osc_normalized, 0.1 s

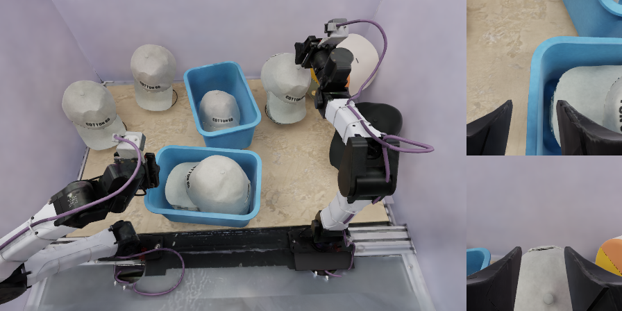R 533 -273 356, 98 17 14, 19 -97 -14, 46. L 181 208 237, 88 -12 -47, -12 -99 2, 46. Camera -171 -28 893, 50 -1 -87, -4 -100 -1

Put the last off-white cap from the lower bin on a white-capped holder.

[0.006, 0.088, -0.024, -0.029, 0.052, -0.001, -0.02, 0.000, 0.000, 0.000, 0.000, 0.000, 0.000, -0.03]
